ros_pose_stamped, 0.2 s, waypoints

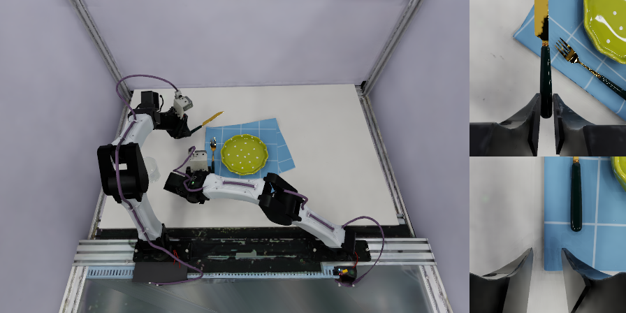R 251 180 38, 72 1 -69, 1 -100 -1, 35. L 438 238 117, 40 -66 -64, -79 -60 12, 14. Camera -162 26 955, 50 3 -87, 0 -100 -3
right_pose: {position: {x: 0.2513, y: 0.1796, z: 0.0379}, orientation: {x: -0.919, y: -0.003, z: -0.393, w: 0.005}}
right_gripper: {position: 0.0352}
left_pose: {position: {x: 0.4384, y: 0.2378, z: 0.1170}, orientation: {x: 0.821, y: -0.384, z: 0.351, w: 0.235}}
left_gripper: {position: 0.0138}

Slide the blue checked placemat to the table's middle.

right_pose: {position: {x: 0.2509, y: 0.1738, z: 0.0842}, orientation: {x: -0.918, y: -0.006, z: -0.397, w: 0.002}}
right_gripper: {position: 0.0400}
left_pose: {position: {x: 0.4382, y: 0.2377, z: 0.1172}, orientation: {x: 0.821, y: -0.384, z: 0.351, w: 0.235}}
left_gripper: {position: 0.0000}
